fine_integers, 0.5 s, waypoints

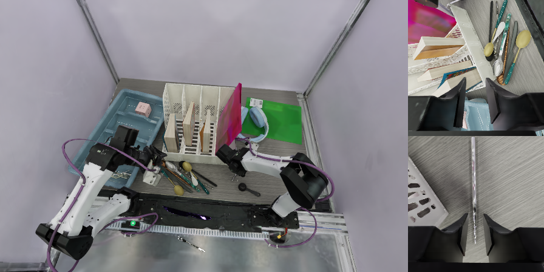R 215 -160 31, 48 -30 -82, -51 -86 2, 26. L 146 169 226, 14 -74 -66, -70 40 -60, 32. Camera -185 -2 978, 51 2 -86, 7 -100 2
21546,-16021,3104,27429,-7472,8528,2609,14625,16899,22634,11051,-24595,11969,3209

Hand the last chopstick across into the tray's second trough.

21436,-16110,1494,27451,-7460,8403,2744,14628,16898,22640,11051,-24594,11972,3238
